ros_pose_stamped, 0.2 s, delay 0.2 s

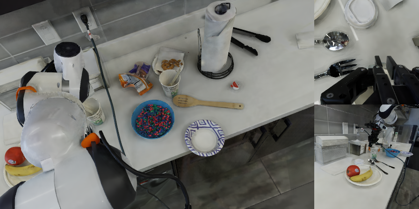R 659 171 132, 9 32 -94, 96 -29 -1, 15. Camera 95 -143 954, 50 0 -87, -21 -97 -12
pose: {position: {x: 0.6588, y: 0.1707, z: 0.1321}, orientation: {x: -0.793, y: -0.586, z: -0.133, w: 0.102}}
gripper: {position: 0.0151}

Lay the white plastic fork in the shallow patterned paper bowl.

pose: {position: {x: 0.6538, y: 0.1699, z: 0.1359}, orientation: {x: -0.792, y: -0.586, z: -0.137, w: 0.103}}
gripper: {position: 0.0001}
